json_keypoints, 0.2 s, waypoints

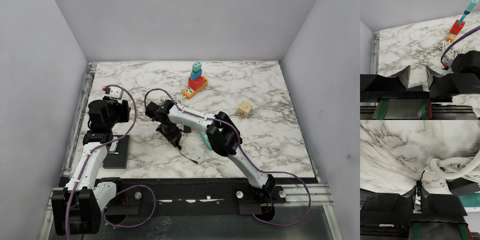R 242 59 14, -1 -2 -100, 68 -74 0, 12. L 339 276 183, 91 -22 -34, -24 -97 0, 45. Camera -168 41 960, 49 -1 -87, -1 -100 0
{"right": {"points": [243.5, 60.8, 134.2, 231.3, 70.8, 14.1, 253.1, 47.2, 14.3]}, "left": {"points": [229.8, 302.8, 224.1, 331.8, 244.9, 182.8, 347.0, 307.7, 182.9]}}

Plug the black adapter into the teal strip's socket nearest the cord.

{"right": {"points": [241.8, 64.2, 135.9, 234.0, 70.7, 15.9, 247.6, 56.0, 15.9]}, "left": {"points": [229.8, 302.8, 223.9, 331.6, 244.6, 182.6, 347.0, 307.7, 182.8]}}
